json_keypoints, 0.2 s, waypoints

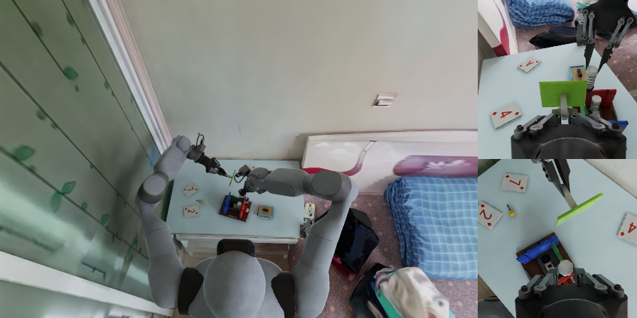R 512 0 179, 26 26 -93, 71 -70 0, 24. L 606 92 196, -19 -72 -67, -97 26 -1, 10. Camera -103 -24 1396, 56 3 -83, 3 -100 -2
{"right": {"points": [481.1, -31.0, 291.1, 496.2, 15.3, 179.2, 527.6, -16.0, 179.3]}, "left": {"points": [628.7, 178.9, 276.0, 591.8, 96.2, 195.8, 620.6, 88.6, 195.9]}}

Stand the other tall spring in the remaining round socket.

{"right": {"points": [474.8, 6.6, 286.1, 495.9, 47.2, 174.1, 516.7, 25.4, 174.2]}, "left": {"points": [628.6, 178.9, 275.9, 596.5, 95.0, 195.8, 615.9, 89.9, 195.9]}}
